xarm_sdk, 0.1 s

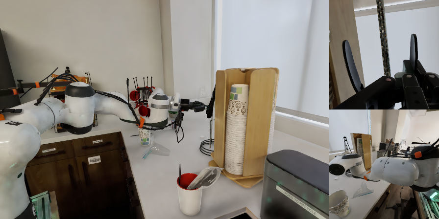R 894 69 248, 69 -71 -13, 72 69 11, 7. Camera 138 -563 501, 56 79 -25, 81 -59 -5
arm.set_servo_cartesian([893.8, 69.3, 247.8, 139.3, 80.2, 93.3])
arm.set_gripper_position(65)

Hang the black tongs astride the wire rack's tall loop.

arm.set_servo_cartesian([898.8, 73.1, 230.3, 128.8, 80.7, 83.9])
arm.set_gripper_position(0)
